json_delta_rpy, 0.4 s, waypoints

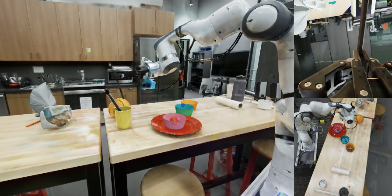R 630 335 260, 17 97 -15, -96 20 19, 9. Camera -40 654 330, 78 -58 -24, -60 -80 -1

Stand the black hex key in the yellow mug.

{"arm": {"position": {"x": -7.0, "y": -6.0, "z": -60.3}, "rotation": {"roll": 0.2, "pitch": 0.0, "yaw": 0.1}, "grip": 0.00}}
